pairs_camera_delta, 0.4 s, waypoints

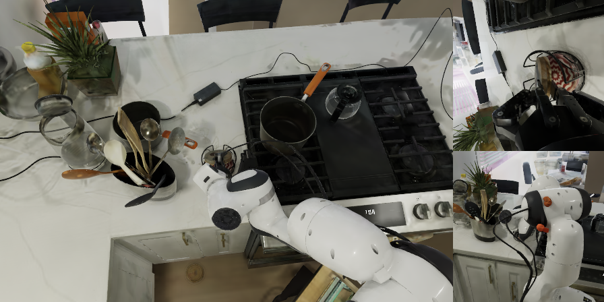R -27 39 1046, -8 -37 92, 6 92 38, 20. Camera 1031, 0 -46 -89

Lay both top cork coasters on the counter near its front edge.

position x=+2 y=-12 z=-37 rotation rx=+0.3 ry=+0.1 rz=-0.6 grip=-20
